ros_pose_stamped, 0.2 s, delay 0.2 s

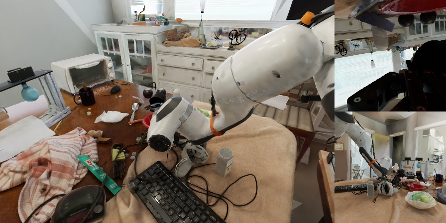R 774 -80 132, 47 -87 -15, 88 45 13, 6. Camera 386 536 533, 45 -73 -52, -86 -51 -3
pose: {position: {x: 0.7743, y: -0.0798, z: 0.1321}, orientation: {x: 0.433, y: 0.625, z: -0.296, w: 0.579}}
gripper: {position: 0.0060}

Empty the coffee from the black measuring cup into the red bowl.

pose: {position: {x: 0.7745, y: -0.0793, z: 0.1371}, orientation: {x: 0.425, y: 0.626, z: -0.301, w: 0.580}}
gripper: {position: 0.0005}
